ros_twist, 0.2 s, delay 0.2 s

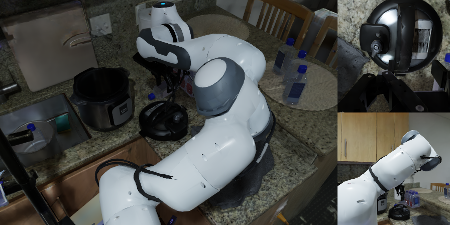R 504 367 371, 0 0 -100, 8 100 0, 56. Camera -139 -229 1093, 53 47 -70, 66 -75 0

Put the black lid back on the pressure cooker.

twist: {linear: {x: -0.003, y: 0.005, z: -0.110}, angular: {x: 0.00, y: 0.00, z: -0.01}}
gripper: {position: 0.056}
